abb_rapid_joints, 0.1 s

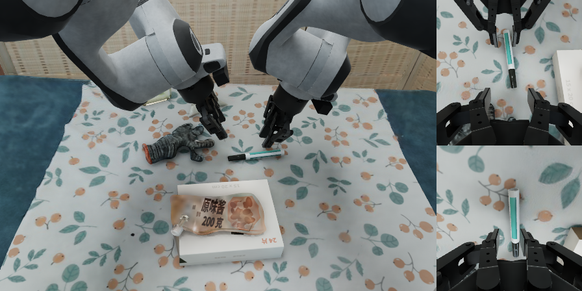R joints 6 30 0 -115 30 142 19, 593 -151 63, -2 30 -95, -99 -12 -2, 29. L joints -12 28 -10 -114 -39 146 54, 578 -32 112, 1 -46 -89, -100 -5 1, 51. Camera -57 3 679, 71 -4 -71, -2 -100 4
T_ROB_R: MoveAbsJ [5.8,30.0,-0.1,-115.3,30.0,142.3,19.3], vmax, fine, tool0;
T_ROB_R: g_MoveTo 29.1;
T_ROB_L: MoveAbsJ [-11.5,27.9,-9.8,-114.0,-38.7,145.8,53.7], vmax, fine, tool0;
T_ROB_L: g_MoveTo 50.8;

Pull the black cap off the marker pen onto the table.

T_ROB_R: MoveAbsJ [5.2,32.0,-0.3,-114.2,29.3,140.8,16.8], vmax, fine, tool0;
T_ROB_R: g_MoveTo 44.7;
T_ROB_L: MoveAbsJ [-11.6,27.8,-9.8,-114.2,-38.7,145.6,53.6], vmax, fine, tool0;
T_ROB_L: g_MoveTo 50.9;
